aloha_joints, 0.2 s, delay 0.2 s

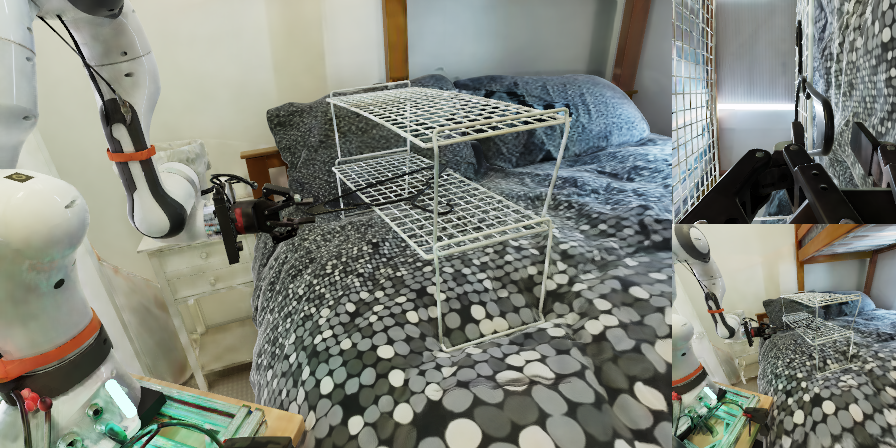R joints 4 22 7 -147 -102 90 79, 457 -173 159, 38 -93 -2, 0 2 -100, 40. Camera -229 -558 490, 82 39 -43, 37 -92 -12
[0.061, 0.376, 0.130, -2.573, -1.788, 1.575, 1.375, 0.45]

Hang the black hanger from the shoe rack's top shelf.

[0.060, 0.378, 0.113, -2.575, -1.833, 1.588, 1.388, 0.41]
